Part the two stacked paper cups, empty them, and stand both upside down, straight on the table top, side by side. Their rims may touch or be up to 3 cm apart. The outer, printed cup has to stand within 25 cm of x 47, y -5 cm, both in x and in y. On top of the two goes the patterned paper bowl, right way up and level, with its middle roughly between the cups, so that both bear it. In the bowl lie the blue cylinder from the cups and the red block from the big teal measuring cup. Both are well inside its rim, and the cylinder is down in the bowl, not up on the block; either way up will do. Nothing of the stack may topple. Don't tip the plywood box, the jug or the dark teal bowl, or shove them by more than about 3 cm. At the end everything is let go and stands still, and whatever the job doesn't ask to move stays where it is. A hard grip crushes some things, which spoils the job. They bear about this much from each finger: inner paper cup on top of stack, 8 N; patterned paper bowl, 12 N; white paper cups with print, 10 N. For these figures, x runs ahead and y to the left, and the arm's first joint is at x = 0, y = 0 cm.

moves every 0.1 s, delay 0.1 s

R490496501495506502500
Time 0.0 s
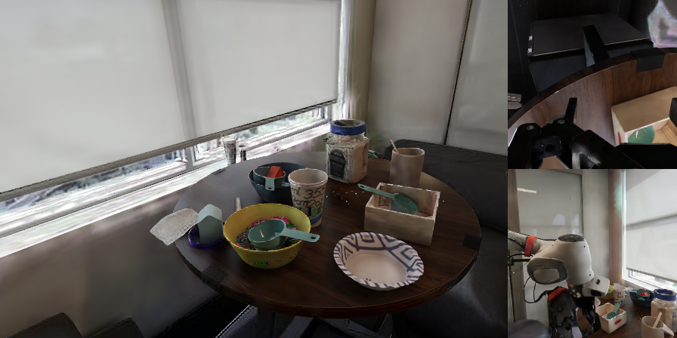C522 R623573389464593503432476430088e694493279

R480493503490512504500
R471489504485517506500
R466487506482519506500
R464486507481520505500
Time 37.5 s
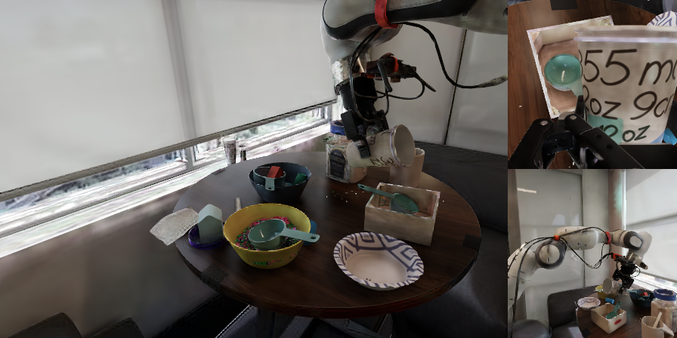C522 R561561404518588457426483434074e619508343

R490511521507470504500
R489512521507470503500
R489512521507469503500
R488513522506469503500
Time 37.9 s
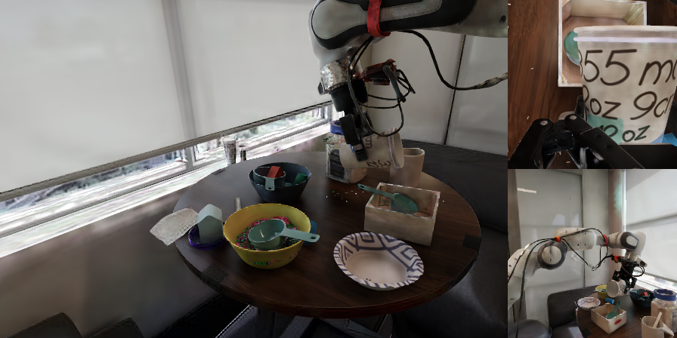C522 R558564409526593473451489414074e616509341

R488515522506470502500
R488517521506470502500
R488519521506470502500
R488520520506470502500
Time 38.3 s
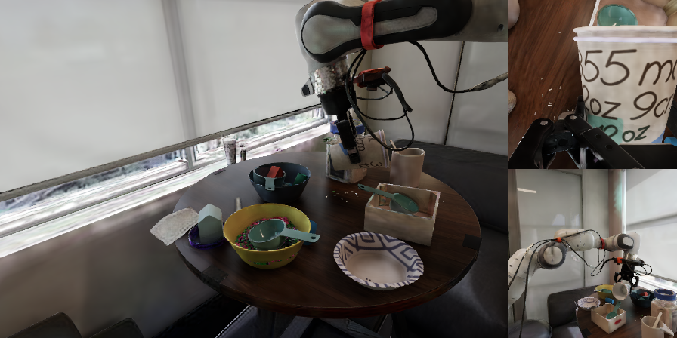C522 R554566415529595487473495404074e614509339

R489520519506470502500
R491518517506472502500
R493516514505474502500
R496513510503478502500
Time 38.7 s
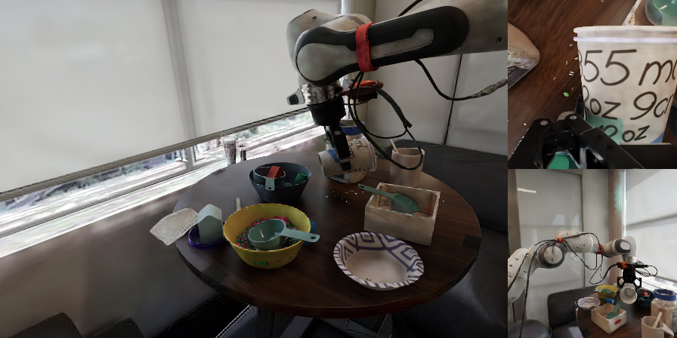C522 R548572422529596504500505400074e613508337

R498510507502481501500
R500508505501485501500
R500507504501487501500
R500507503501488501500
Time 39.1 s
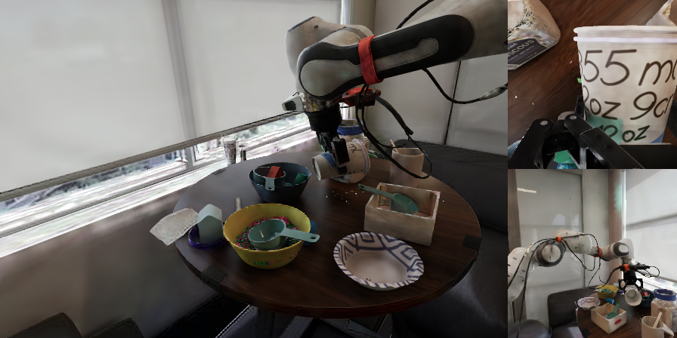C522 R546575426526596513515510402074e614506335

R500507503501489501500
R500507502500489500500
R501507502500490500500
R502505500499492500500
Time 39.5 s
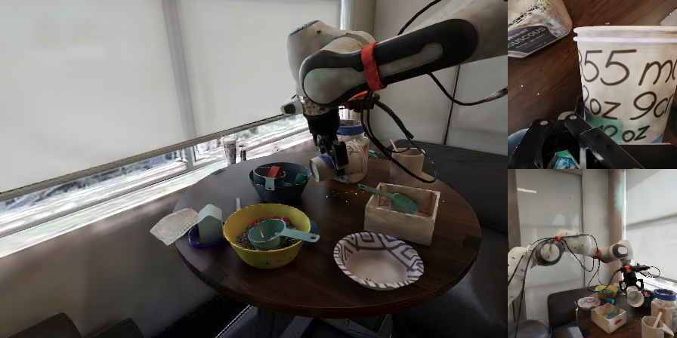C522 R544577428523596518523513403074e615505334

R504503499499494500500
R504501498498495500500
R505500498498496500500
R504501498498496500500
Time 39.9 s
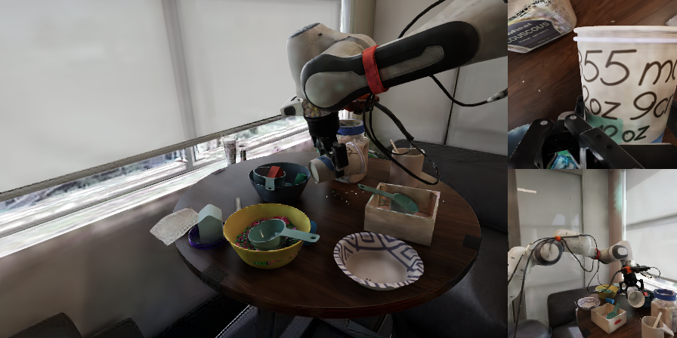C522 R544577428523595519526513404074e615505334

R504501498498497499500
R504501499
R503501500
R503501501
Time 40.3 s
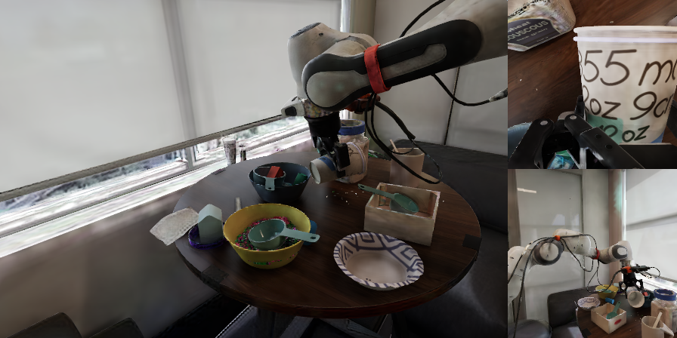C522 R544578428523596519528512405074e616504334

R502500501
hold
hold
hold
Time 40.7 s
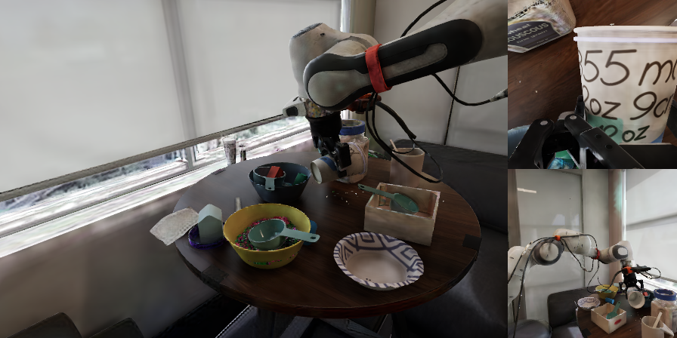C522 R545578428523596518529511405074e617504334

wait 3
R500505500498500508500
R500510500496500516500
R500514499494500523500
R503516497492500527500
R505515495492500528500
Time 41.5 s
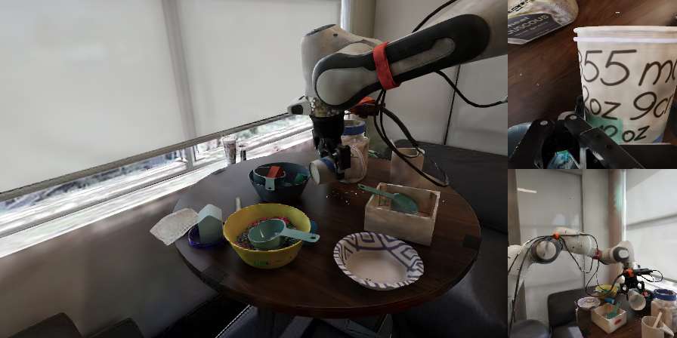C522 R544581429510598516528512405074e620501334

R505513494493501528500
R506508494496501526500
R507502496499502524500
R509497497504503522500
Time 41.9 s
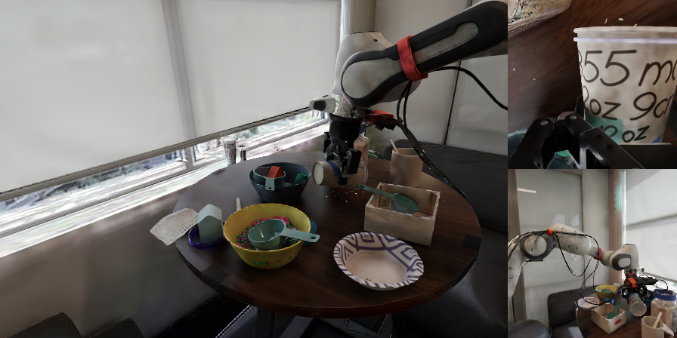C522 R545584430482598510524514404074e630495332

R511494498507504521500
R514492498509505520500
R517491498511506519500
R519491499511507518500
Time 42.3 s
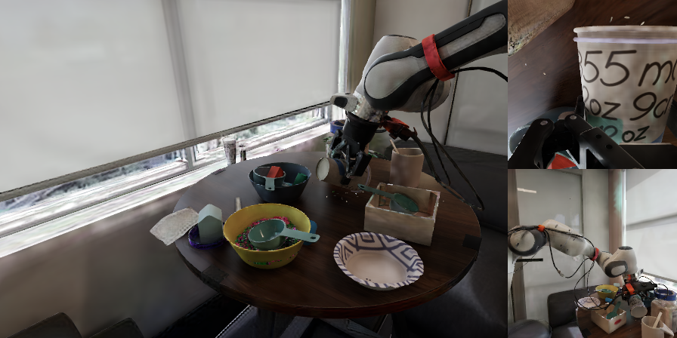C522 R547583431464591519516526405074e638491328

R521490500511507518500
R523490502508510519500
R526489504506512520500
R528489506504514520500
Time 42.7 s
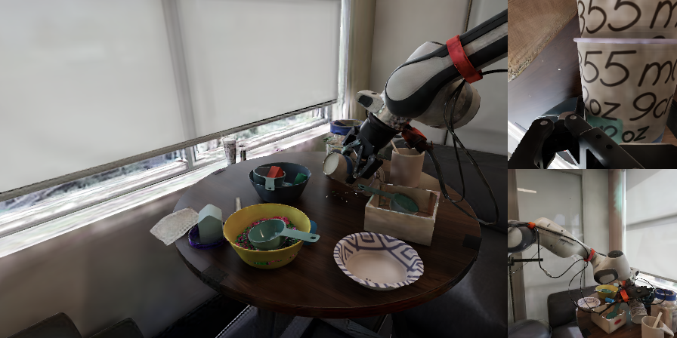C522 R551581431451583528505535407074e643488323

R529488508503515520500
R529488507501516520500
R530488506500516521500
R530488505498516521500
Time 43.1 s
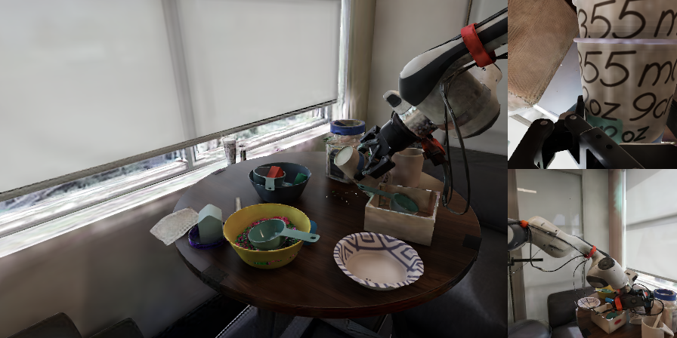C522 R558579432440571537484535408074e648486320

R531488504498516521500
R531487502499516522500
R531487500501516523500
R531486498503515524500
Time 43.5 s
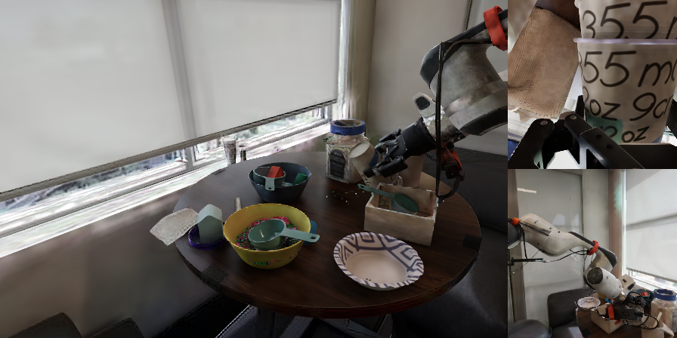C522 R567577432433556548460526412074e652484316

R530484498504514525500
R530482498506513525500
R530480498508513525500
R531478497507508526500
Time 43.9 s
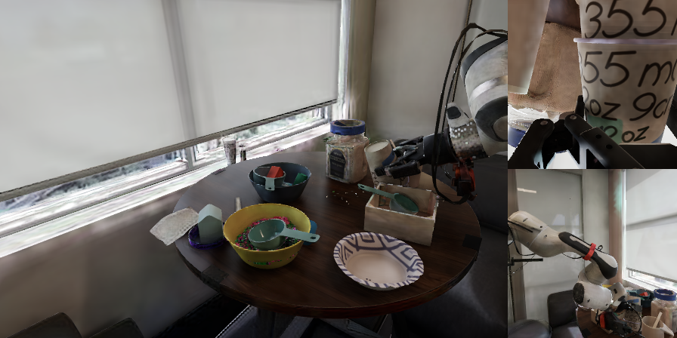C522 R574575430429538558443517419074e658483312

R532477496505504527500
R527471498503496525500
R521465500501490524500
R513455501500488519500
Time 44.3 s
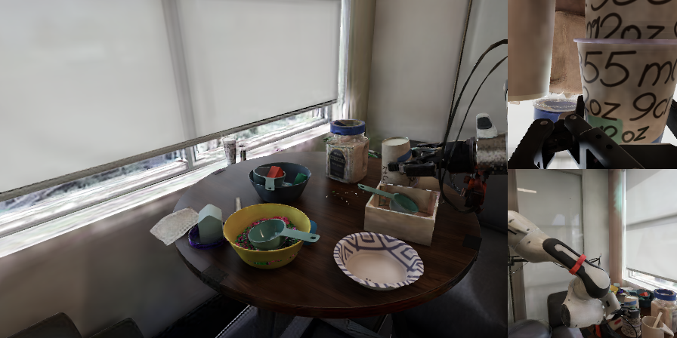C522 R580571428422521559442509419074e664483308

R509446503499490514500
R506434504499494509500
R504422506499498506500e518501468
R505436508500500505500e513501474
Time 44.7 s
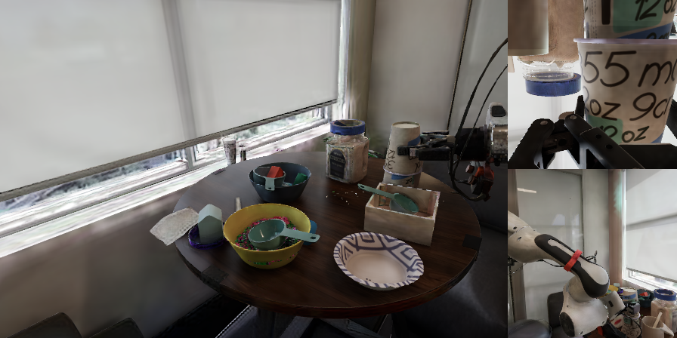C522 R581559426414511549451502413074e668483304

R506457509499502503500
R506479510498502501500
R505492511498502500500
R504496512498502500500
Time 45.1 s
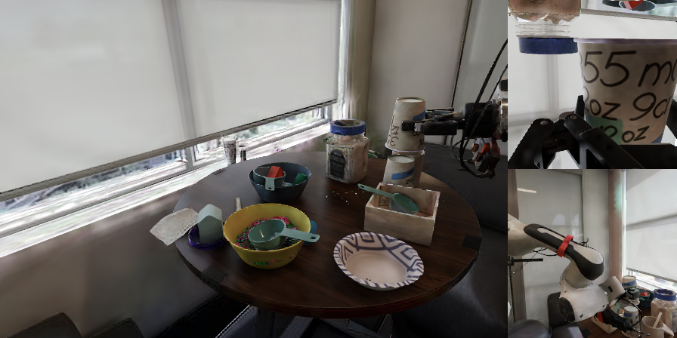C522 R582547425413508548452502412074e672483298

R504496512498503500500
R503496512498502500500
R501496510
R500498507
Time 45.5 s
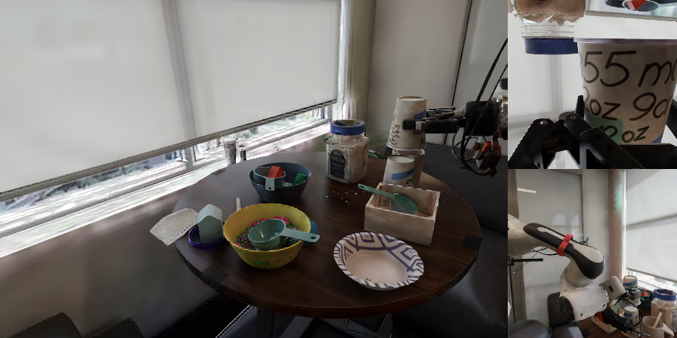C522 R583546427413509549451500413074e672483298

R499501505
R499503503
R499503501
hold
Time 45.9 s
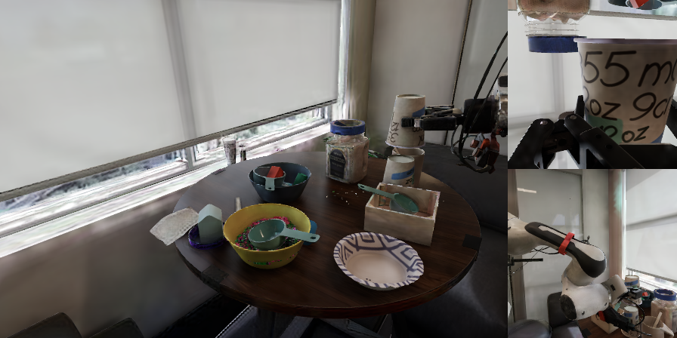C522 R583545428414509550450500413074e671483299

hold
hold
R500498499
R500498499
R500498499
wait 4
R514499494500497501500
R528499489500494501500
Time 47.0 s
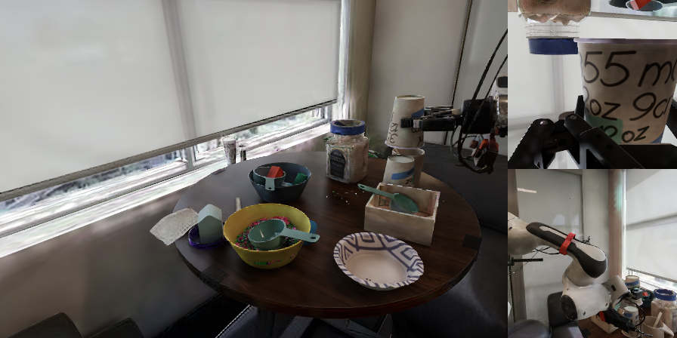C522 R583546428413510549451500413074e671483299

R540498486500492502500
R549498481500490503500
R551499477500489503500
R549500474500489503500
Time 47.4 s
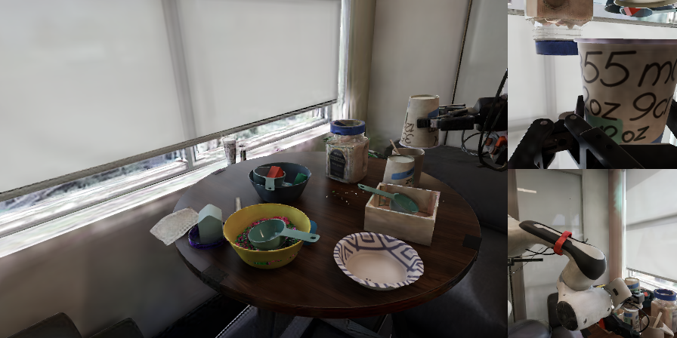C522 R593546427410511542458501409074e673484298

R539513476500489503500
R529526479500489503500
R520533482499489503500
R510542489500490503500
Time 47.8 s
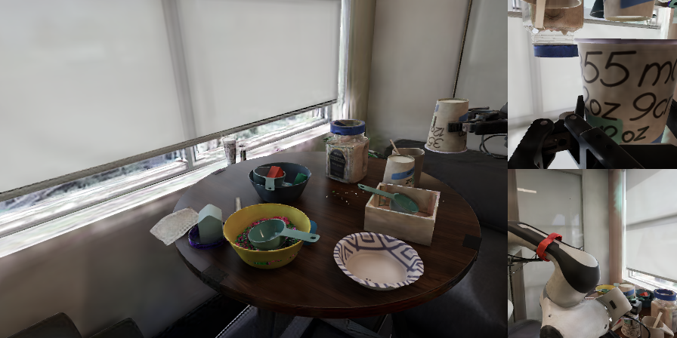C522 R605549422406511532468500405074e675484297

R503549495501491502500
R499550499502492501500
R497551502502494501500
R497546505503495501500
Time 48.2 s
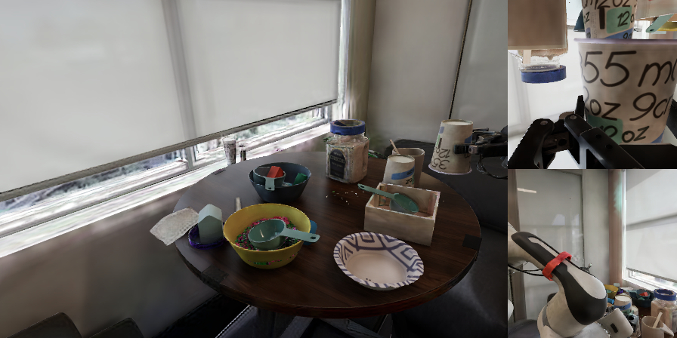C522 R607562418403510524476497403074e672484307

R498538507503497501500
R499526509504498501500
R499519510504499502500
R499514510504500503500
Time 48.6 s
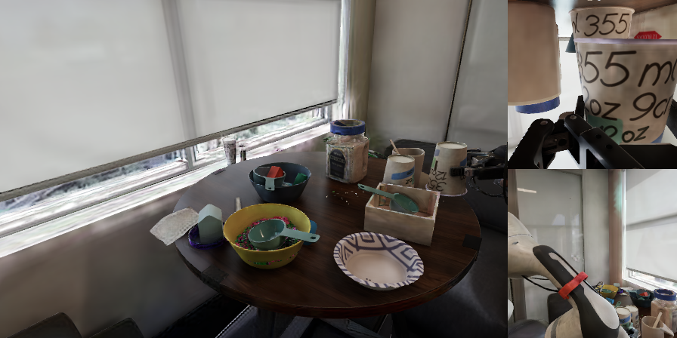C522 R606575418402512519481497402074e667484318

R500512509504501503500
R500512508504501503500
R500510508504501503500
R501505508504501503500
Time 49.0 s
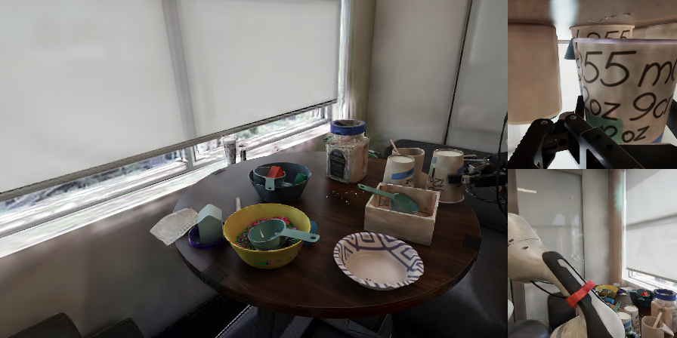C522 R605579418402512517482497402074e664485323

R501505508504502503500
R502505508504502502500
R502505507505502502500
R502505507505502503500
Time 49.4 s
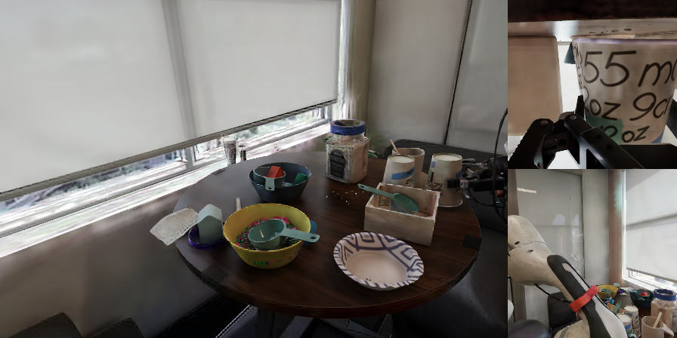C522 R605582418402512517483497402074e663486326

R501502507504502503500
R502501507504502503500
R502501507504502502508
R502501507504502502508
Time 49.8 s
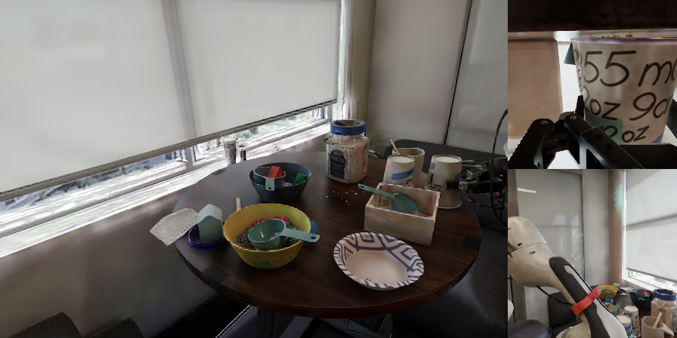C522 R605583418402511517483497402075e662487327

R502500506504502502507
R502499506504502502500
R502499505503502502500
R501499504
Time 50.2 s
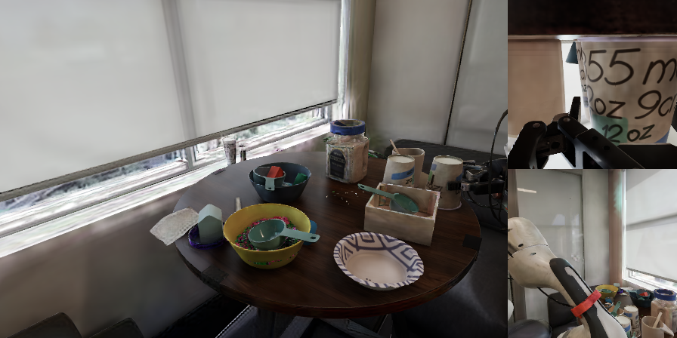C522 R605583419402510518482499402082e662487328

R499499502
R498499501
R498499500
hold
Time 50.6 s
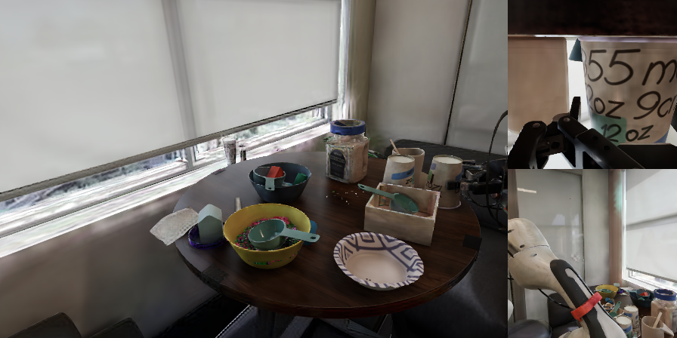C522 R605583420402509519481500402082e661487328

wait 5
R504488497
R508476496
R517459493
R525445490
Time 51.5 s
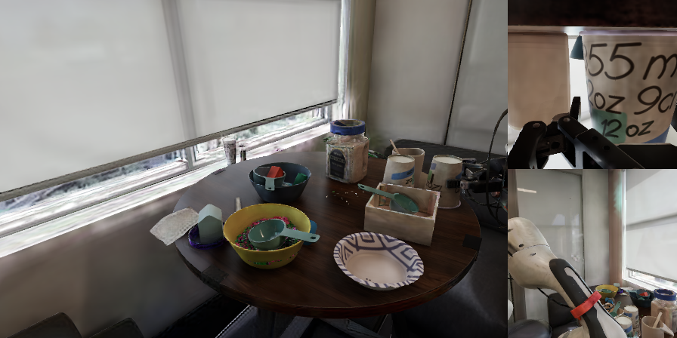C522 R606581421402508519481501402082e662487327

R534435488
R540430487
R531441481495498494460
R519454476491495489460
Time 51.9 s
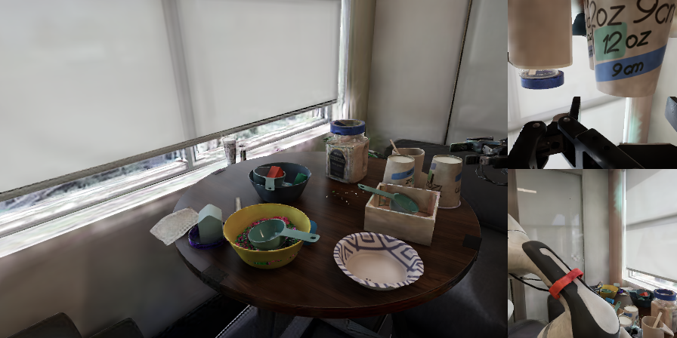C522 R614565419402507518482501402081e669484315

R502472473487492483460
R490485473485490480460
R483494474485489478460
R482499475484489477467
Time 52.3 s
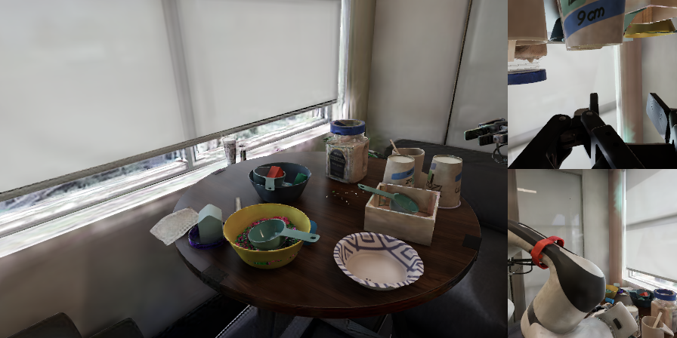C522 R616555412402521507491491401047e675484303

R483501476484489476476
R485501478484490476485
R485500478485490476494
R485498476485489477500
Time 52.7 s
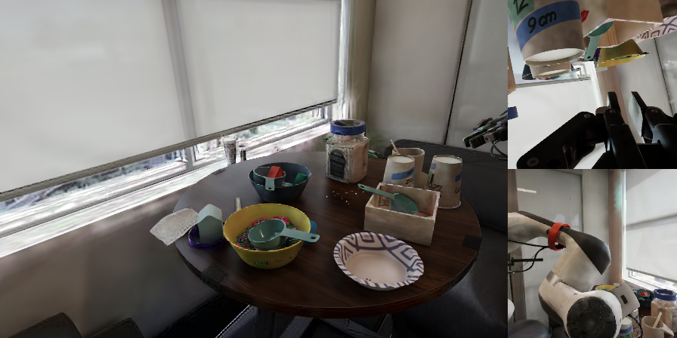C522 R610556404409541490500477403018e674484301

R484497474485489476500
R484498475486489475500
R484499475488490473500
R483501476490491472500
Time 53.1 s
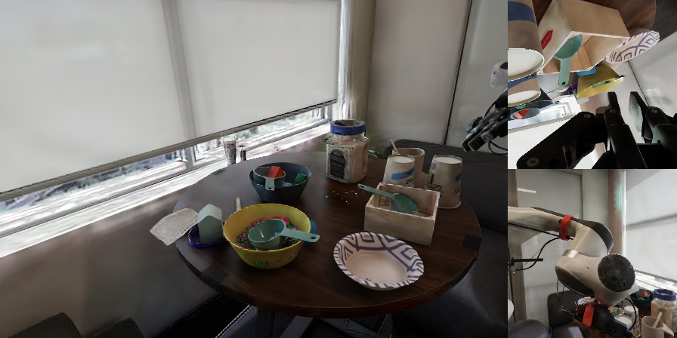C522 R603555395424558471506462408018e671483301

R483501476492492471500
R482501476494492470500
R483500476497493469500
R483500477499494469500
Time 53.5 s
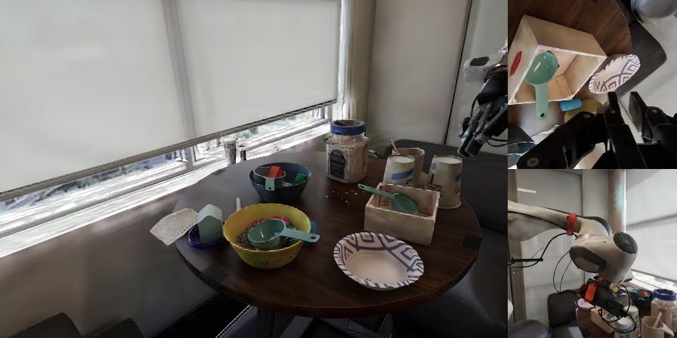C522 R598555387442572461505455411018e669483302

R482500477502495469500
R482501477505495470500
R482503476508496471500
R481505476511496472500
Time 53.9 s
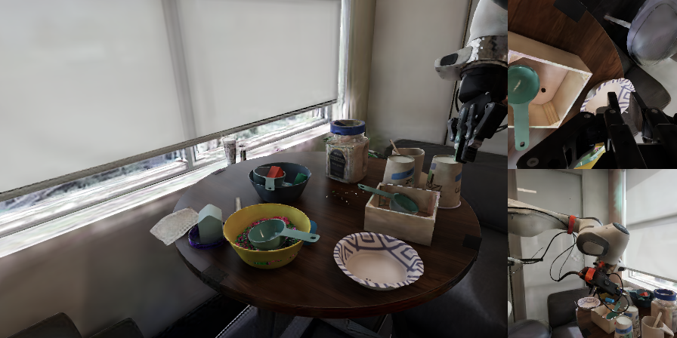C522 R591556379467585459499457410018e666483301

R481507475514497473500
R480509475517497475500
R480512477521497478500
R479514478524497481500
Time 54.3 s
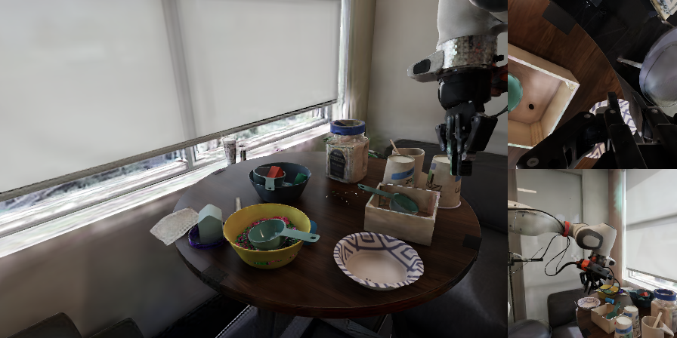C522 R584559369493594468496468406018e663483299

R480516478527497484500
R482519477528497486500
R483521476530497489500
R484522475530496491500
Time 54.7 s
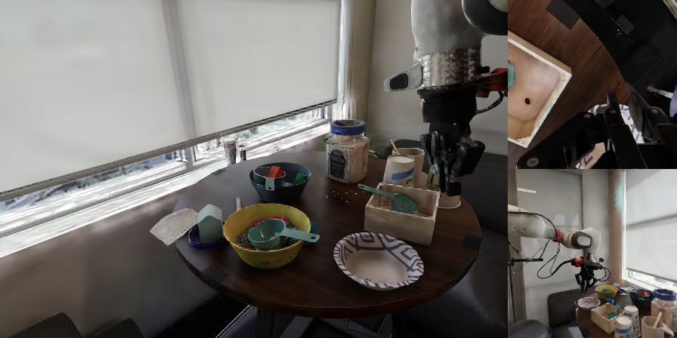C522 R575564360513599493499493400018e661483295

R483522475531495495500e514504473
R483522475531494498500e515504474
R482522475531492502500
R482521475531491505500
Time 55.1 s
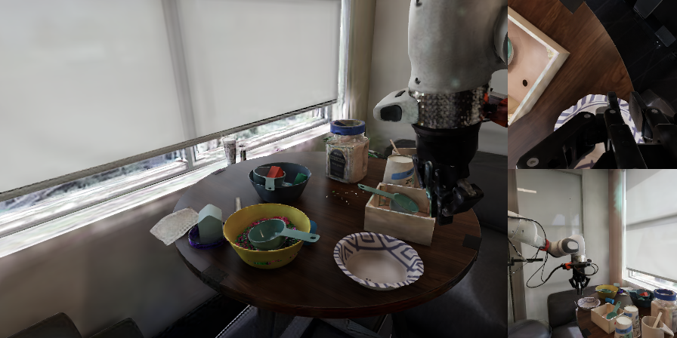C522 R567571351517596520508519402018e663484290

R482520476529490509500
R483519477528490511500
R492512487521493510500
R494510489519493510500
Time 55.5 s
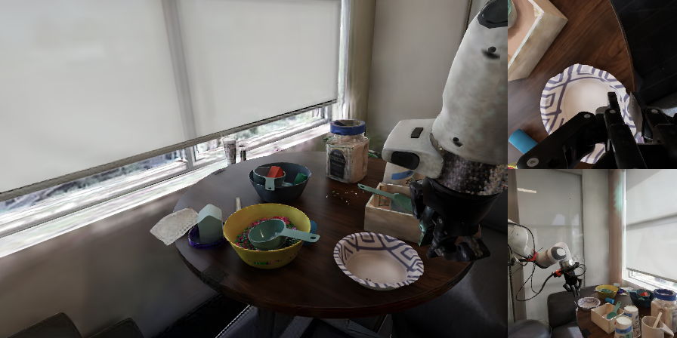C522 R559578342507590543516542411018e665485285

R493507492517493510500
R492507492517493511500
R496505494514495508500
R497504495512496507500
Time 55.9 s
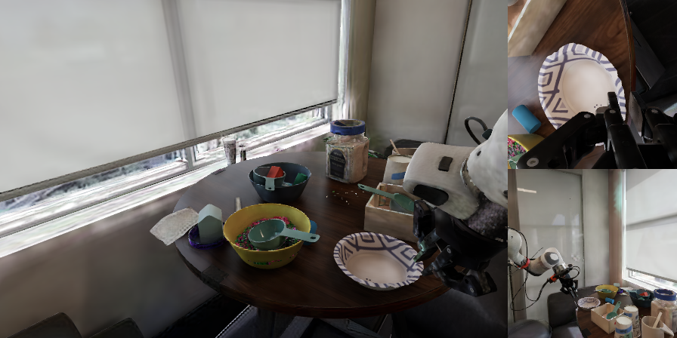C522 R556580339498585553518552417018e668486281

R497502497511497507500
R496502497511497507500
R497502498511497507500
R498502499510497506500
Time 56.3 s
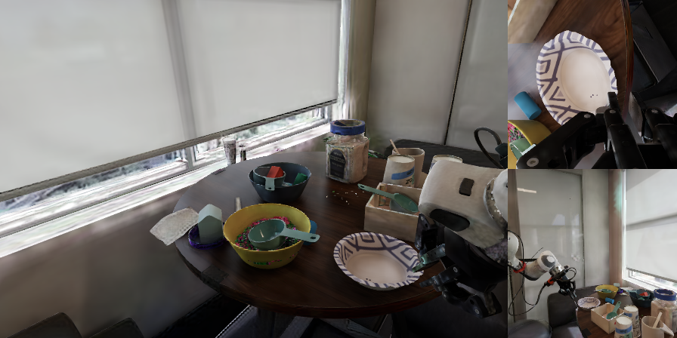C522 R554582336492581558519558421018e669486279

R498502500510497506500
R498501501510497506500
R498500502509498506500
R500499504507499505500
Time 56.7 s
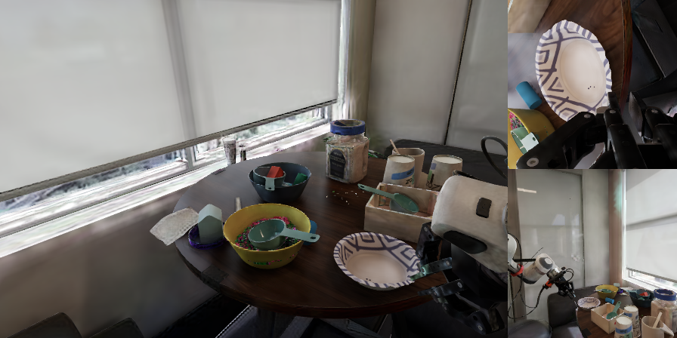C522 R552584334487577562520564425019e669487277

R501498505506499504500
R502497506505500503500
R502497506505500503500
R502497506505500503500
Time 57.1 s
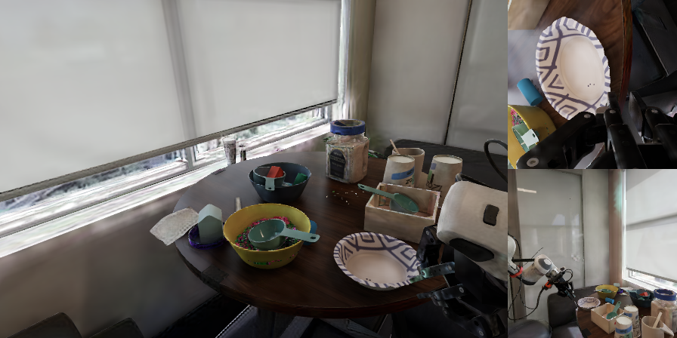C522 R552584333486576563519564426019e669487276

R502497506505500503500
R502498505504500502500
R502498503503500502500
R501498502
